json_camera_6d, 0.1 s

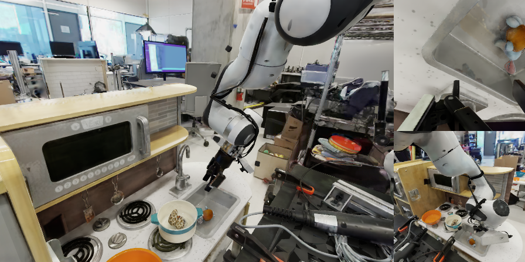R 38 218 785, -51 82 26, 8 34 -94, 66. Camera 604, 4 -93 -37
{"arm": {"position": [0.038, 0.218, 0.785], "rotation": [0.859, 0.452, 0.241, 0.082, 0.343, -0.936], "gripper": 0.066}}

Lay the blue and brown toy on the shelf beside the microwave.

{"arm": {"position": [0.059, 0.242, 0.741], "rotation": [0.923, 0.356, 0.150, 0.013, 0.360, -0.933], "gripper": 0.066}}
